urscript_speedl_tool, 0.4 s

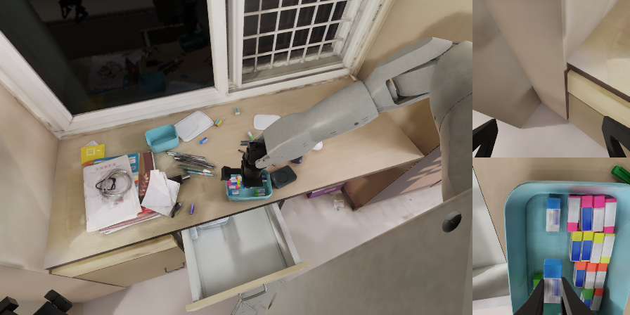R 46 790 388, -11 99 -1, -7 0 100, 14. L -513 712 -9, -69 60 39, 57 12 82, 89. Base. Head -57 57. Camera 866, 0 84 54, 100 0 0

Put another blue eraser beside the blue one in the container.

speedl(in_tool([0.006, 0.008, 0.011, -0.01, 0.01, 0.00]), a=5) # right
rq_move(231) # right
speedl(in_tool([0.000, 0.000, 0.000, 0.00, 0.00, 0.00]), a=5) # left
rq_move(3) # left
set_base([0.000, 0.000, 0.000])
set_head([0.00, 0.00])
